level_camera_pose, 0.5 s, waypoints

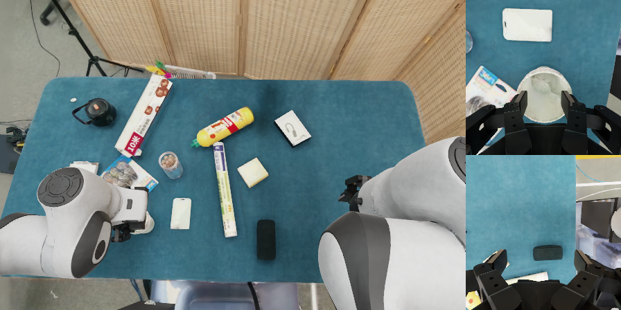R 225 557 79, -1 100 -1, -9 -1 -100, 85. L -273 742 115, 0 100 0, 1 0 -100, 44. Camera 865, 0 93 37, 100 0 0
R556639270499600499491499400085 L432686279500600500501500400044

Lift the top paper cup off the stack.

L432675279500600500501500400045
